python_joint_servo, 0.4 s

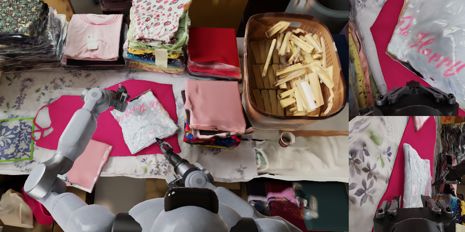R joints -56 64 -26 111 -72 -20 -29, 418 105 39, 71 57 -42, 33 27 91, 44. L joints 23 -46 11 -77 37 -9 52, 650 258 30, 51 -26 -82, -73 37 -57, 0. Camera -14 29 1248, 42 1 -91, 3 -100 1
right.servo_j([-0.974, 1.115, -0.457, 1.934, -1.255, -0.348, -0.509])
right.gripper.move(0.044)
left.servo_j([0.399, -0.803, 0.184, -1.345, 0.638, -0.151, 0.905])
left.gripper.move(0.000)

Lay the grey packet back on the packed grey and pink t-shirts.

right.servo_j([-0.988, 1.125, -0.443, 1.928, -1.266, -0.334, -0.510])
left.servo_j([0.406, -0.808, 0.190, -1.332, 0.647, -0.156, 0.888])
